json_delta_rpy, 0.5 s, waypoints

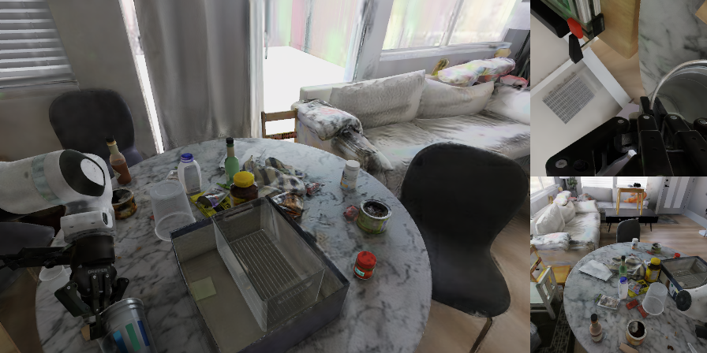R 255 -140 78, -49 -70 -51, 73 -1 -68, 7. Camera 222 -515 583, 68 46 -57, 57 -82 1

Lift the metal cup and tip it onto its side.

{"arm": {"position": {"x": -0.9, "y": 2.8, "z": -3.5}, "rotation": {"roll": -0.1, "pitch": -0.1, "yaw": 0.2}, "grip": 0.06}}
